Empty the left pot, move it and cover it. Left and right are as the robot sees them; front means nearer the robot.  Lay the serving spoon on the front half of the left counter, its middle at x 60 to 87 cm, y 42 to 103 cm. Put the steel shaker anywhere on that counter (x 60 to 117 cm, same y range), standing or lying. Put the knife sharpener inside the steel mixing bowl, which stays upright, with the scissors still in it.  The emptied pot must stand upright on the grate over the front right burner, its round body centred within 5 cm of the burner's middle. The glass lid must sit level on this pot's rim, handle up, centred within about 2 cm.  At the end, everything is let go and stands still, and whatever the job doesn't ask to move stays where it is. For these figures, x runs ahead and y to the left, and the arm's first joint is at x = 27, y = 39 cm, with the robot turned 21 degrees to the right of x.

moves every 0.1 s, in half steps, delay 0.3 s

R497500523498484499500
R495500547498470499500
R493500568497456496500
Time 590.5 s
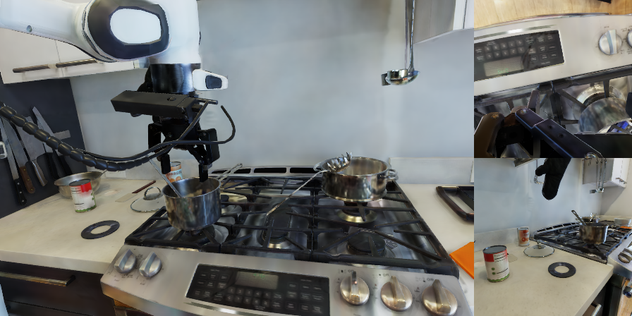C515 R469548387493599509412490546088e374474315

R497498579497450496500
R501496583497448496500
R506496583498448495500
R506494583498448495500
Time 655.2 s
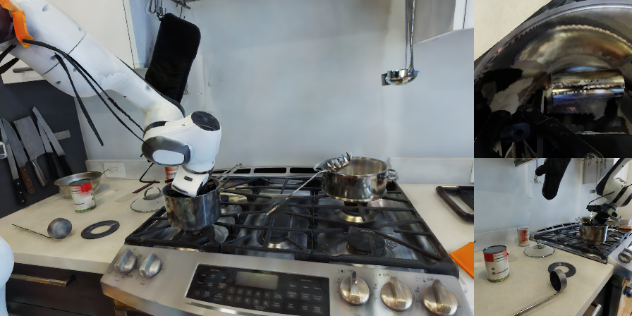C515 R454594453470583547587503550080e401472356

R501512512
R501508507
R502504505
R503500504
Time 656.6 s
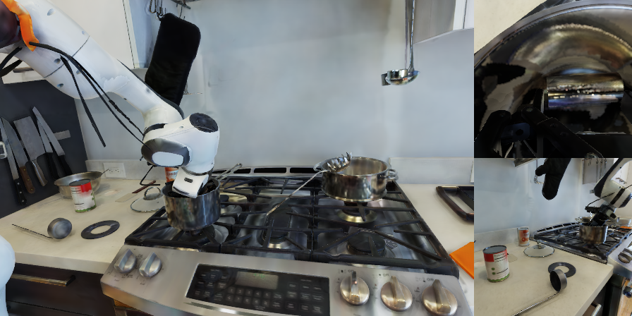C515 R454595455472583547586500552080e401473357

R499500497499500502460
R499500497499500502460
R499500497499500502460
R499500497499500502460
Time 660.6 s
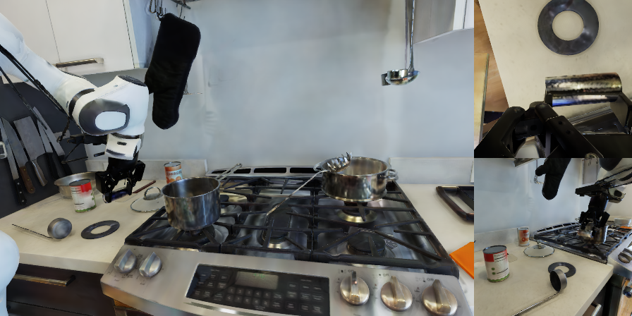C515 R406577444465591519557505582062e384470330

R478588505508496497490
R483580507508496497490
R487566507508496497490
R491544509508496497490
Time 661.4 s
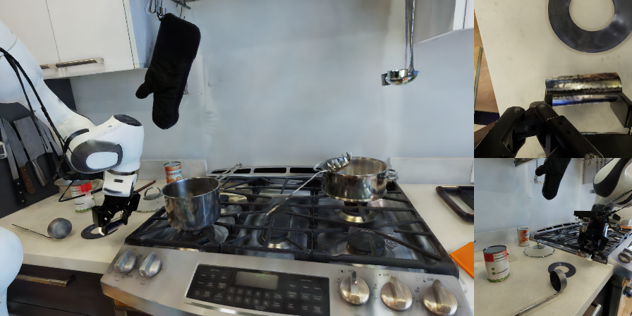C515 R400600443464592518554504584062e388469341

R493524505507498495490
R494522504506498496490
R494522504506498496490
R494520504506498496490
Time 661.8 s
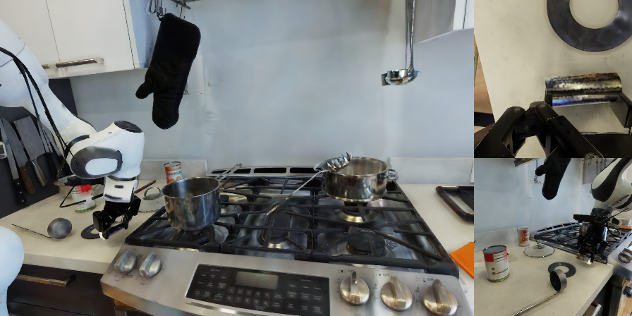C515 R399603443464592519554504584062e389470344

R496514504507498495490
R496508504507498495490
R496504504509498496490
R496500504509498496490
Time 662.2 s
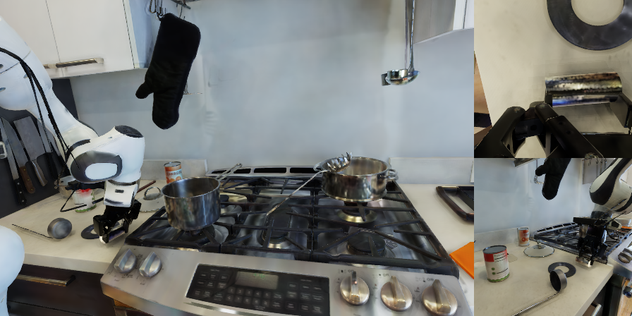C515 R399606443464592518554504584062e389470346

R496502503507498495490
R496502503507496495490
R496500500506498496490
R496500498
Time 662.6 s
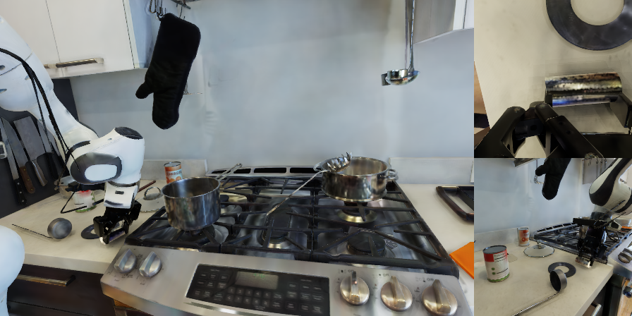C515 R399607443465592519554503584062e389470347

R497500496
R498498495
R498498495
R498498495
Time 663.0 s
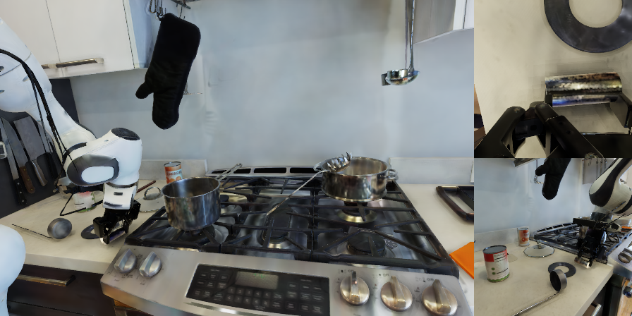C515 R399607444466592521554500584062e389470347

R497498496
hold
hold
hold
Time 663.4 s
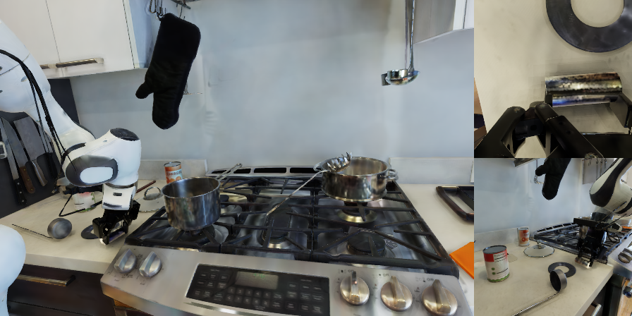C515 R398607444466592522554500584062e389470346

hold
hold
R501498503499500502526
R501498503499500502526
R501498503499500502526
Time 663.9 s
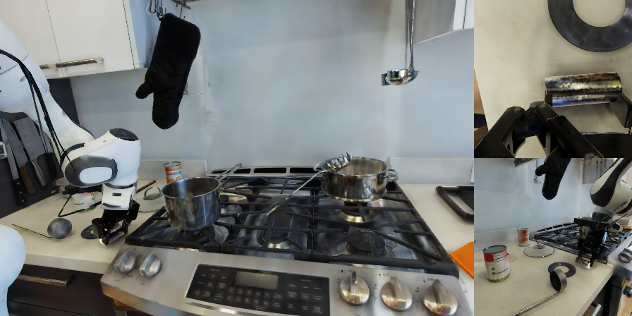C515 R398607443466592522553500585062e389470346

R501498503499500502518
R501498503499500502509
hold
hold
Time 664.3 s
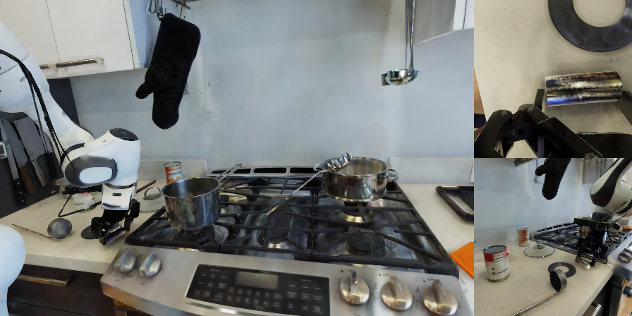C515 R398607443466592522553500585083e389470346

hold
hold
hold
hold
R503502499
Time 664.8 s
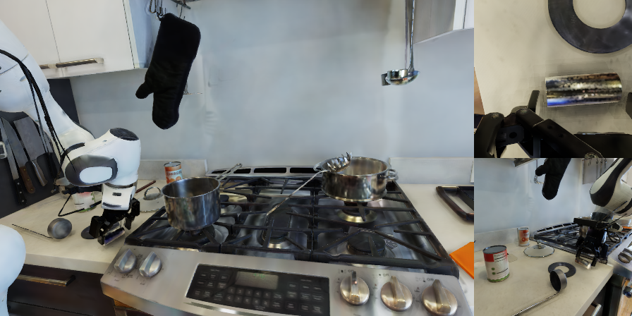C515 R398607443466591521553500585088e389470346

R503502499
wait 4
R503460499
R503416499499500497500
R514378498497500492500
R523352498498502486500
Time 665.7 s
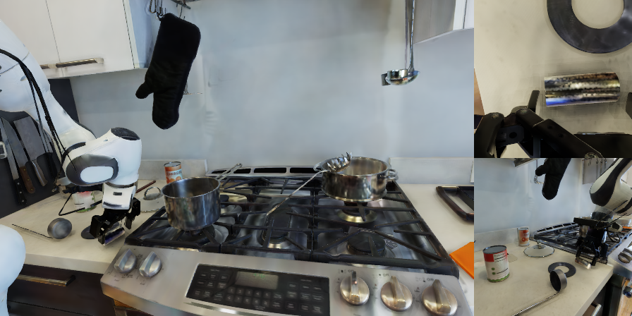C515 R398606443465591521553501585088e388470344

R534346490497504479500
R541352485495506475500
R547374481493506474500
R553394479492506476500
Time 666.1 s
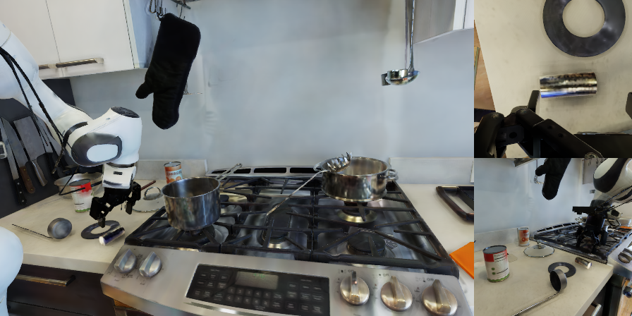C515 R402589445469593519553501585088e385470335

R558418478493504479500
R563432478493504479500
R570446477493502479500
R573454474493502479500
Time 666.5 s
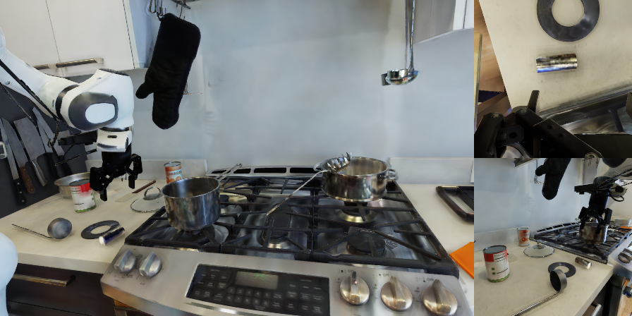C515 R409572442478596517555498583088e380471326

R577464471494502481500
R578472469494502481500
R580480469493502483500
R581486467495500484500
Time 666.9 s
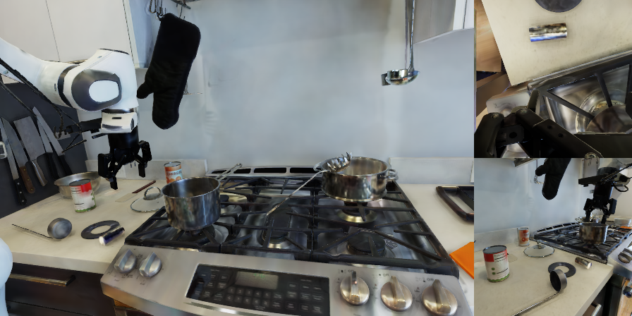C515 R422564438489599513557496582088e377472324

R578492469496500487500
R569496474496498487500
R557500479496494489500
R537500489497494492500
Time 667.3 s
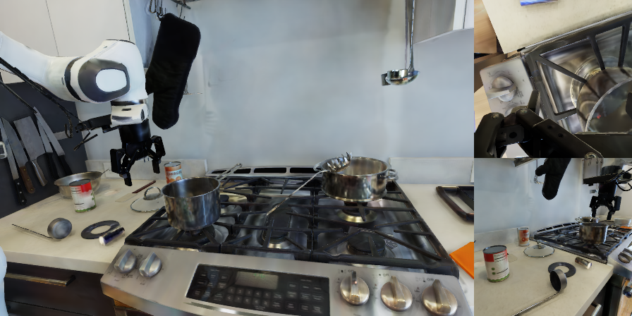C515 R434562432497599510560494580088e376472324

R530500495499492493500
R528502498499492493500
R528502498499492493500
R527502500501492494500
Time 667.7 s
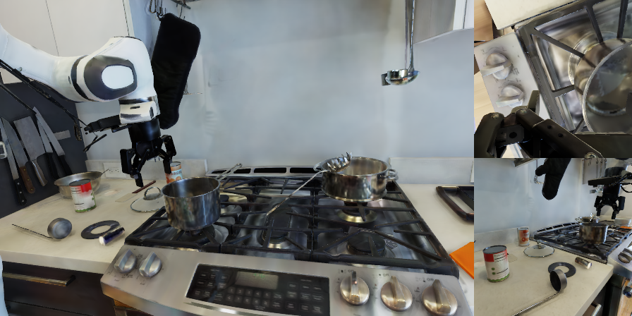C515 R441561429501600508560493579088e375472324

R526502502500492496500
R525502504500492496500
R526502506501494494500
R525502508501494494500
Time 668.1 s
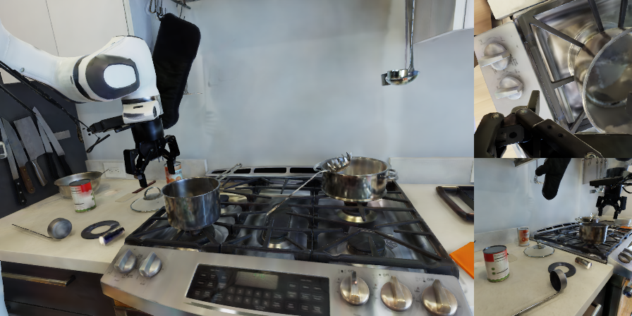C515 R445561426502600507560493579088e375472325

R520502510501492494500
R514502512502492496500
R511502514502492496500
R509502513502492496500
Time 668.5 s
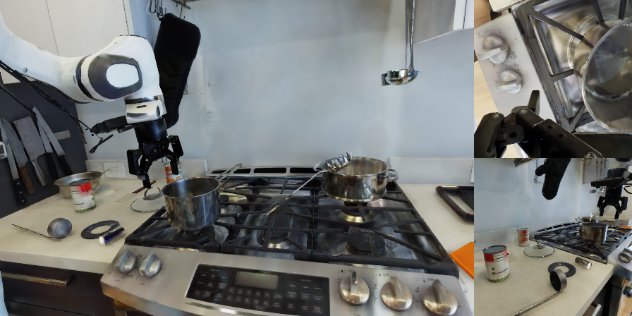C515 R447562425503600506561493579088e375472325

R508502515502492496500
R508502515502492496500
R506502514502494496500
R504502511
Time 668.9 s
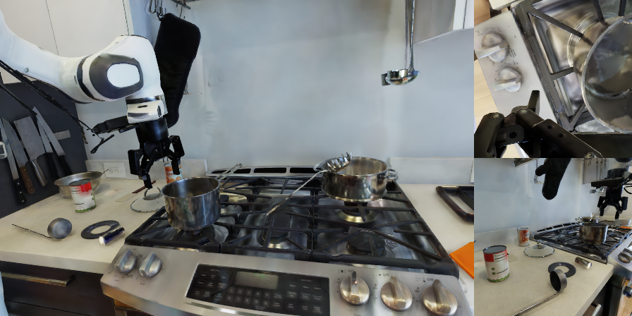C515 R447562425503600506560493580088e375472325

R501502507
R498500504
R496500503
R496498503
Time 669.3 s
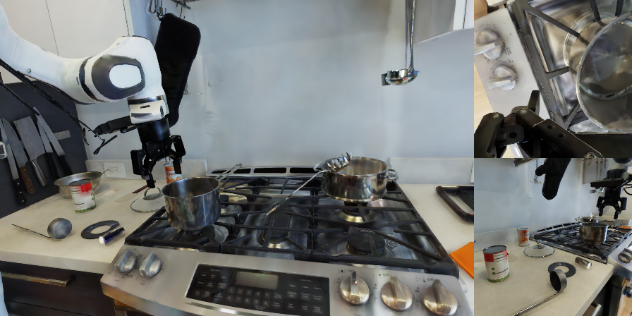C515 R449562427505600506558492581088e376471326

hold
hold
hold
hold
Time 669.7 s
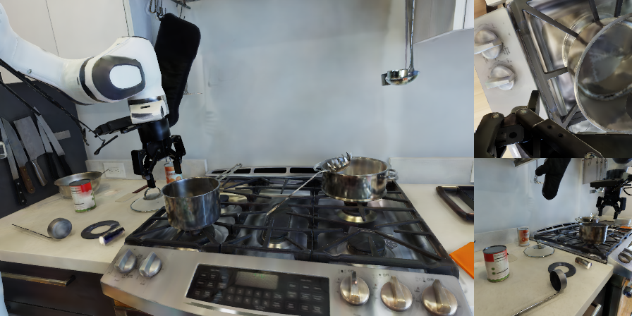C515 R449562427505600507558492581088e376471326

R498522499500500500460
R499546502500500500460
R499562502500500500460
R497570501500500500470
R496564500500500500480
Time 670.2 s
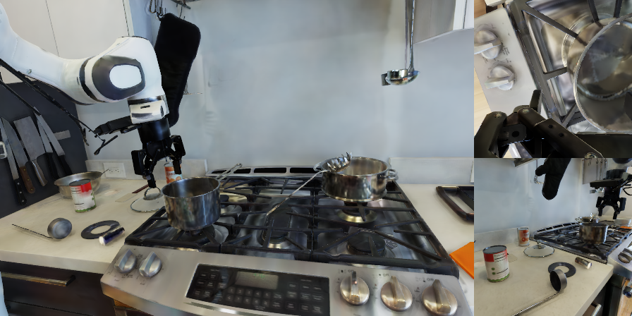C515 R449563427505600507558491581075e377471327

R496544498500500500490
R496534498
R496528498
R496526498
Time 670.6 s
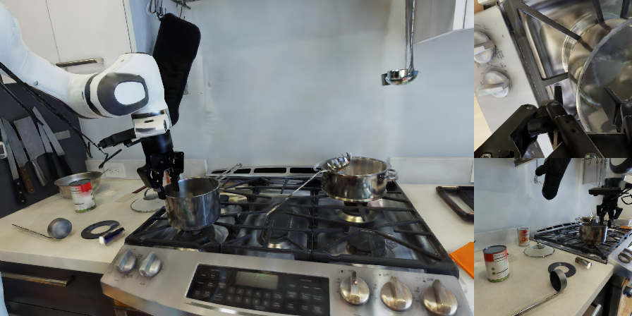C515 R449572428505600506557492582044e378471330

R497528496
R497528496
R497528496
R497526496
